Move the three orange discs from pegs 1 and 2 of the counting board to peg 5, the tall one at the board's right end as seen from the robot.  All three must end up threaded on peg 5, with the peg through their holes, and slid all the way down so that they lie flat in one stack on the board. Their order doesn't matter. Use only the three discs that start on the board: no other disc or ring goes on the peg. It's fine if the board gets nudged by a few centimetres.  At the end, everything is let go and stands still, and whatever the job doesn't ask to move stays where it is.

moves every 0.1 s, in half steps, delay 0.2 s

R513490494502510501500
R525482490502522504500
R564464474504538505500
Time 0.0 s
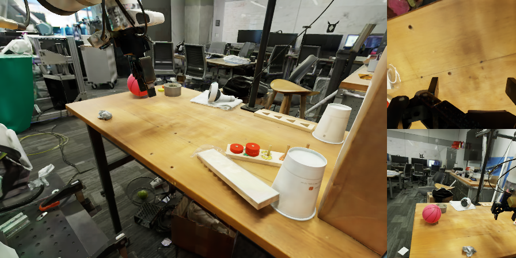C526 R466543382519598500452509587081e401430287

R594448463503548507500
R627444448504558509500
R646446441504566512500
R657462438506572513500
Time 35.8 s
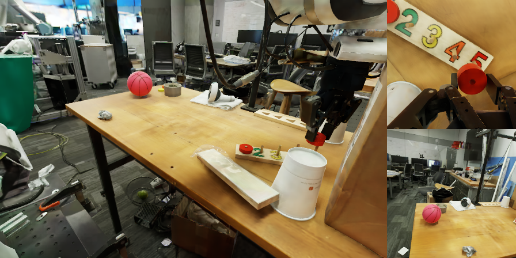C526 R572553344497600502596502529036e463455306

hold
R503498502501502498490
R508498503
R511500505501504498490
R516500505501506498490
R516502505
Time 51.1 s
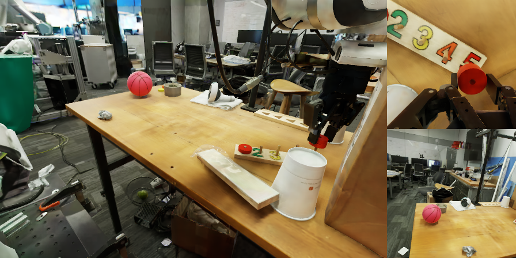C526 R574554345497600502597502525036e465457307

R505496503
R505496503
R505498503
R505500503
R505502503
R503504502
R503506502
R503506502
R503506502
R503506502
R503506502
R503506502
R503506502
R503506502
R503506502
R503506502
R502504501
R502500501
R502498501
R503496502
R503496502
R503496502
R503496502
R503496502
R502496501
R500494500
R500492500
R498490499
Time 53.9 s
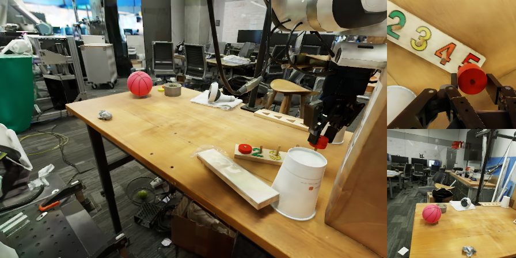C526 R575555345498600502597502525036e465457307

R498490499
R498490499
R498490499
R497492498
R497494498
R497498498
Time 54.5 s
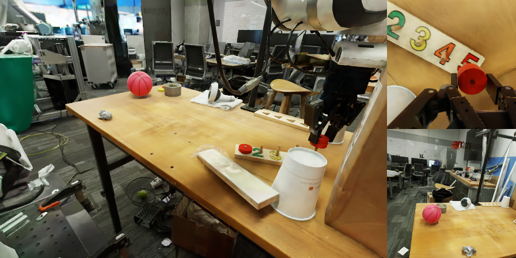C526 R575554345498600502597501525036e465457307

R494502498
R494502498
R494502498
R494502498
R494502498
R494502498
R497502498
hold
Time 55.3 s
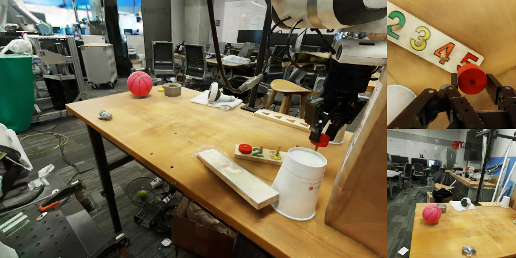C526 R575554345498600502597501525036e465457307

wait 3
R499500497
R499502497
R499504497
R499506497
R499508497
R501506498
R501506498
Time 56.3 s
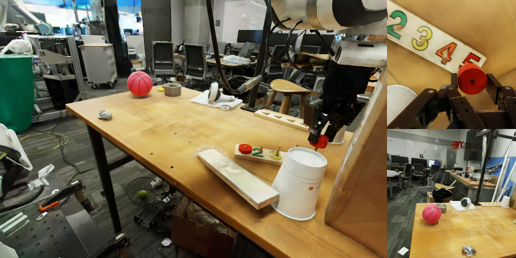C526 R574554345498600502597502525036e465457307

R501504498
R503504499
R503502499
R503502499
R503502499
R503502499
R504502500
R504502500
R504502500
R504502500
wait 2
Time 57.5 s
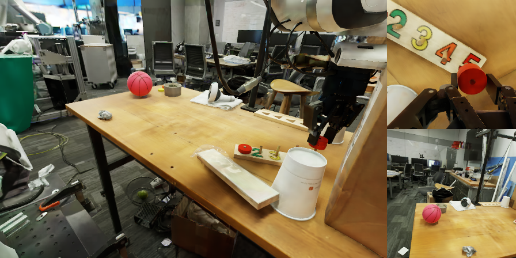C526 R574555344498600502597502525036e465457307

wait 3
R501502498
R501504498
R500506496
R500508496
R499508497
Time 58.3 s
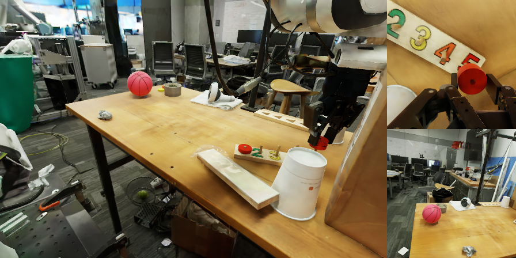C526 R574555344498600502597501525036e465457306

R501508498499500502490
R500508500
R500508500
R500510500
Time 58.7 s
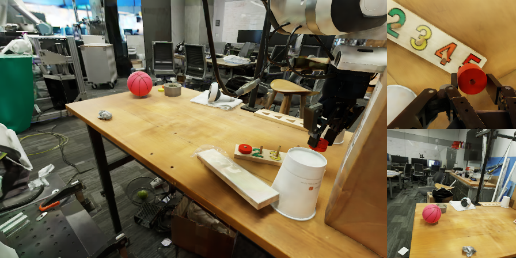C526 R574556344498600502597501525036e465457306

R502510501
R502512501
R503510499
R504510500
R504508500
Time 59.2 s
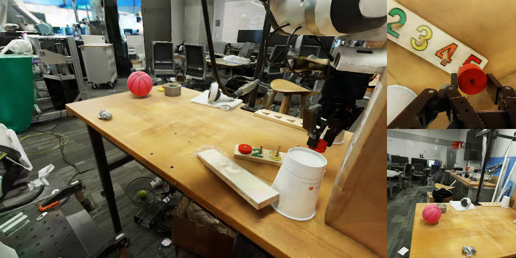C526 R574557344498600502597502525036e465457306

R504508500
R504508500
R504508500
R504506500
R506504502
R506502502
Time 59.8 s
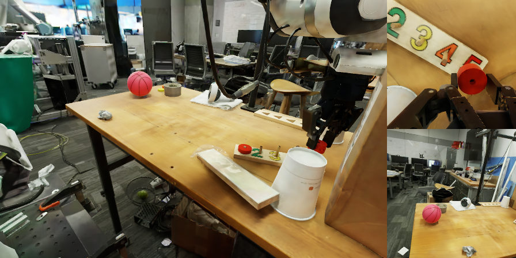C526 R574558343497600502597502525036e465457306

R506498502
R505498503
R505496503
R503498502
